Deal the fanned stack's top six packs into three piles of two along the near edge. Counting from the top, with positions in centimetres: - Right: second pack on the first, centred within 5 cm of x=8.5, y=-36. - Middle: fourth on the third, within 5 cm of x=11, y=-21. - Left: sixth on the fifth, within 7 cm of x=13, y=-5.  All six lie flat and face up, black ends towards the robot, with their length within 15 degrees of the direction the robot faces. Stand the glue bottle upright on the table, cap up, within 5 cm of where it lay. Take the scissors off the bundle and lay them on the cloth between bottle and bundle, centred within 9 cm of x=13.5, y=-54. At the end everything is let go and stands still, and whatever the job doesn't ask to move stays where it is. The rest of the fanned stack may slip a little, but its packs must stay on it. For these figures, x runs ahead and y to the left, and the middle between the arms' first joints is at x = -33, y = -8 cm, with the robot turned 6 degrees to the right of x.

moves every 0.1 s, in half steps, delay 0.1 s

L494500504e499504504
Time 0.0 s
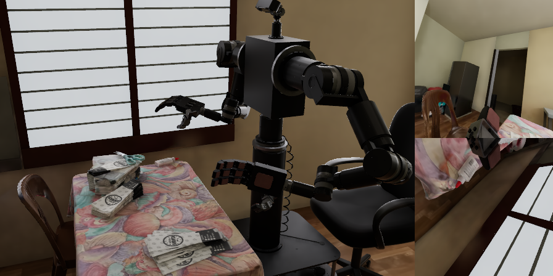C520 R456677810413538469467500594117e556669849 L535678583428563472560578519122e656641565

L481500519506504502500e494514511
L462498536514508503500e488526521
L445494549516508503500e482536534
L429492560520510505500e475548547
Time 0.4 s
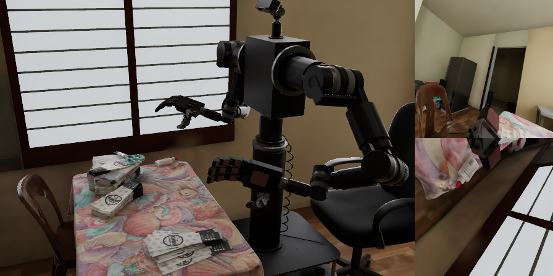C520 R456677810413538469467500594117e556669849 L529678589426564479560577522122e654645568

L420490567525512502500e472554558
L412486571529510502500e467558571
L409484568532508500500e463560582
L407484561533508497500e459556594
